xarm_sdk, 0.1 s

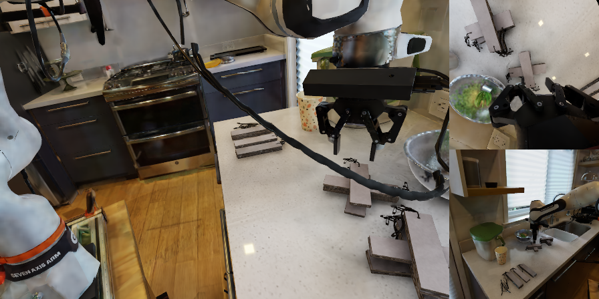R 614 -256 92, 1 -2 -100, -42 91 -2, 59. Camera 241 -516 369, 33 80 -49, 87 -46 -17
arm.set_servo_cartesian([613.5, -255.9, 91.8, -178.7, -0.3, -155.2])
arm.set_gripper_position(573)

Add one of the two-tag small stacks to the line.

arm.set_servo_cartesian([619.5, -263.9, 91.9, -180.0, 0.1, -151.6])
arm.set_gripper_position(569)
